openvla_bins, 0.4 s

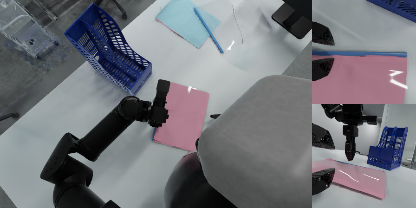R 264 58 797, -98 -11 14, 14 2 99, 41. L 9 53 833, 3 8 100, 97 22 -5, 26. Camera 860, 0 -22 -98

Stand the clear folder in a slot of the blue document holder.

132 134 127 110 121 140 112 130 128 128 127 129 127 73
